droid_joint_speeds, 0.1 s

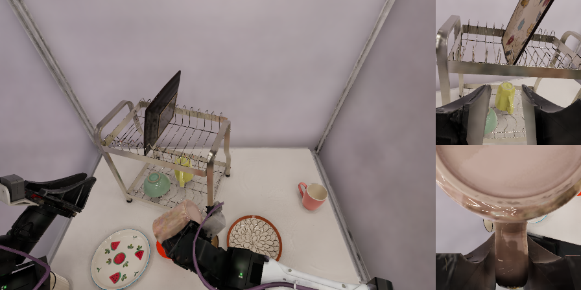R joints 72 77 69 -26 25 86, 160 77 267, 63 59 -51, -11 -58 -81, 19. L joints 24 39 47 20 46 -31, 261 284 432, 89 -36 29, -42 -89 18, 33. Camera -51 -56 877, 69 1 -72, 1 -100 0

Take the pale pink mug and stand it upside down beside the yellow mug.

[0.20, 0.81, 1.25, -1.39, 0.50, 0.17, 1.00, 0.00, -0.01, -0.02, 0.00, -0.02, 0.02, 0.61]
